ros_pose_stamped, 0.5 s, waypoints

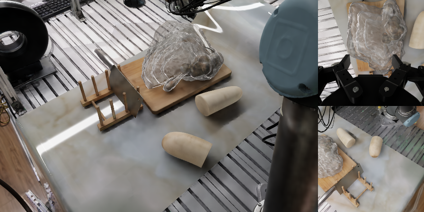R 632 -143 241, 0 0 -100, -98 21 0, 86. Camera 138 395 709, 44 -41 -80, -65 -76 3
pose: {position: {x: 0.6318, y: -0.1430, z: 0.2410}, orientation: {x: -0.628, y: 0.778, z: 0.002, w: 0.001}}
gripper: {position: 0.0858}

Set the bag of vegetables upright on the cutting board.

finished: true
